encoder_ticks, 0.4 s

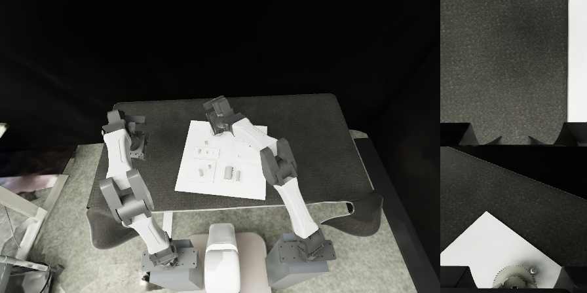R joints 29 141 122 -24 0 0, 547 52 62, 64 35 -69, 48 -88 0, 29. L joints 19 103 90 -58 10 26, 359 365 138, 37 -5 -93, -14 -99 0, 33. Camera -164 48 996, 55 -1 -84, -5 -100 -3
2376,3657,3437,1776,2050,2050,29,2264,3224,3074,1394,2158,2340,33

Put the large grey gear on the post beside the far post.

2374,3669,3445,1767,2044,2045,0,2264,3224,3074,1394,2158,2340,33
